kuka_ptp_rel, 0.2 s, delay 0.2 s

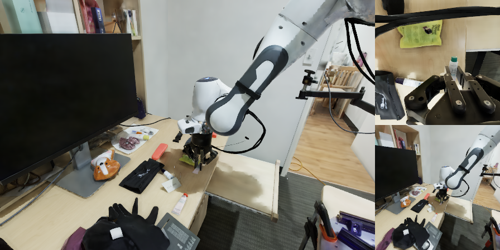R joints -44 40 27 -119 -36 152 -86, 546 -141 60, -1 0 -100, -99 -13 1, 18. Camera 267 386 550, 48 -74 -46, -82 -57 5

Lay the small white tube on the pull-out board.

PTP_REL {A1 0.29, A2 -0.75, A3 -1.56, A4 -0.91, A5 1.36, A6 1.42, A7 4.97}
GRIP(0.0)
